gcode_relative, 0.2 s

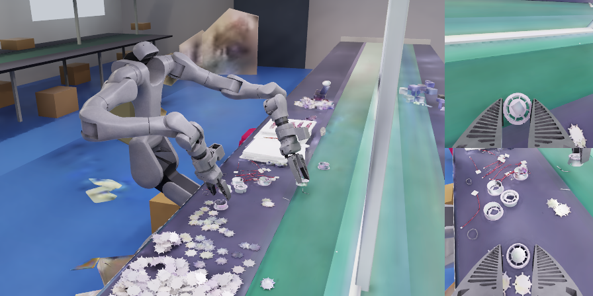R 427 -220 56, 16 48 -87, 95 -31 0, 63. L 710 -1 76, 45 -30 -84, -31 -94 16, 56. Camera 967 -1663 813, -33 88 -34, 94 35 0

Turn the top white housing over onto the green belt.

T1 G91 G1 X0.8 Y-0.9 Z0.9 A-0.1 B-0.2 C0.0 S64.4
T2 G91 G1 X11.2 Y2.8 Z-18.0 A6.0 B-0.1 C0.6 S51.5
